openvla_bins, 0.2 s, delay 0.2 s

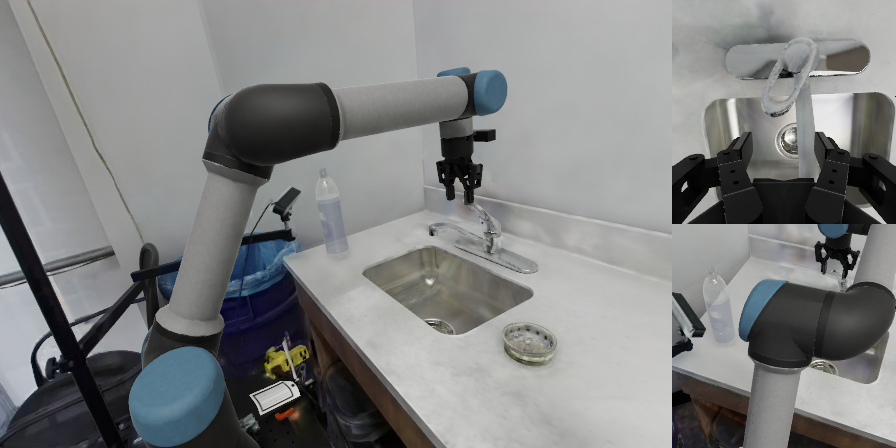R 319 -71 846, 17 93 33, 39 25 -89, 55. Camera 452, -16 -93 -33

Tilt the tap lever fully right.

135 130 133 128 128 128 165
